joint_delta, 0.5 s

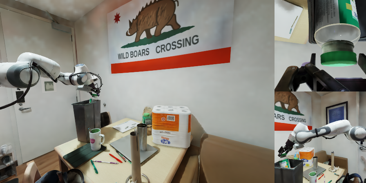R joints 24 37 6 -68 -1 142 3, 773 425 413, 50 34 -80, -44 89 11, 77. Camera 230 -627 566, 74 66 -11, 66 -75 -2

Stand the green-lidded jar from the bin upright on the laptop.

R499494501490501501499501
